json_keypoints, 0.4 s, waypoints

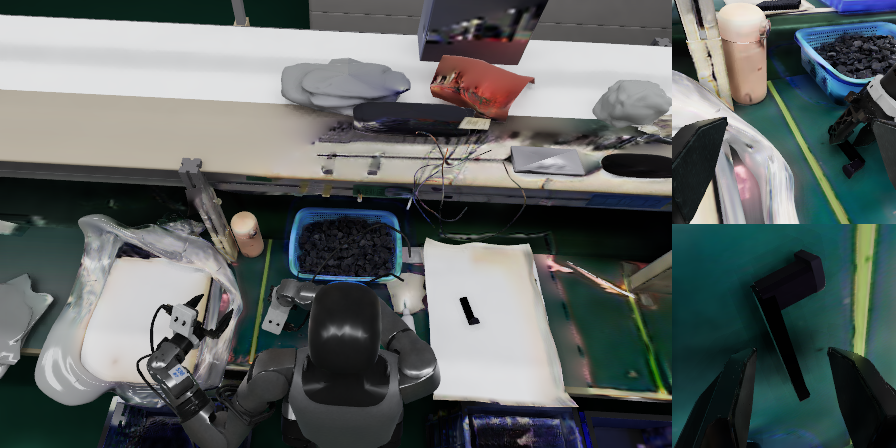R 220 184 22, 13 26 -96, 21 94 29, 40. L 153 311 172, 89 -38 -26, -38 -92 7, 82. Camera -145 21 1074, 51 2 -86, 7 -100 2
{"right": {"points": [204.7, 152.2, 137.2, 214.0, 155.8, 13.9, 226.6, 211.6, 30.9]}, "left": {"points": [46.7, 356.2, 203.8, 133.9, 263.6, 175.5, 172.2, 357.6, 168.6]}}

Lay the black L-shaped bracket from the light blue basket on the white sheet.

{"right": {"points": [204.2, 152.4, 135.4, 218.1, 174.7, 17.9, 222.2, 193.4, 23.6]}}
